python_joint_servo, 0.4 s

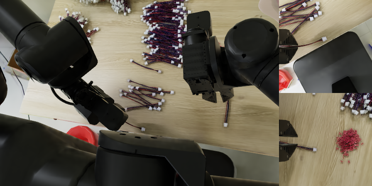R joints -14 -68 31 -131 -148 51 -86, 248 -252 57, -1 -1 -100, 21 -98 1, 16. L joints -99 11 -108 -133 101 73 18, 153 19 52, 0 0 -100, -88 48 0, 3. Camera 52 -348 742, 23 41 -88, 21 -91 -37
right.servo_j([-0.240, -1.192, 0.539, -2.281, -2.581, 0.892, -1.506])
right.gripper.move(0.016)
left.servo_j([-1.720, 0.188, -1.889, -2.317, 1.763, 1.279, 0.306])
left.gripper.move(0.003)

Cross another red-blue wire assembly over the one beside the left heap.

right.servo_j([-0.871, -0.890, 1.128, -2.075, -2.668, 1.133, -1.570])
left.servo_j([-1.774, 0.429, -2.003, -2.340, 2.151, 1.100, 0.690])
left.gripper.move(0.000)
